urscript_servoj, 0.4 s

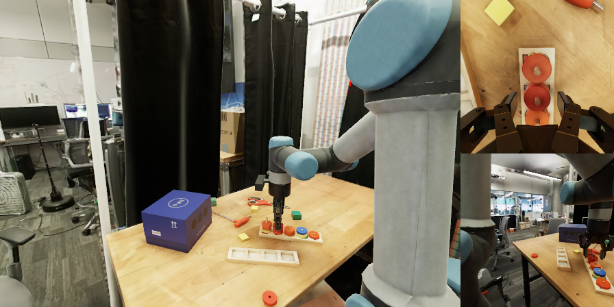R joints -210 -82 123 -131 -90 -62, 462 -116 55, 0 0 -100, 52 -85 0, 52. Camera 57 491 496, 71 -66 -25, -69 -72 -2
servoj([-3.6733, -1.4298, 2.1394, -2.2789, -1.5686, -1.0823])
rq_move(100)

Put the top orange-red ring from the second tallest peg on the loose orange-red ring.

rq_move(223)
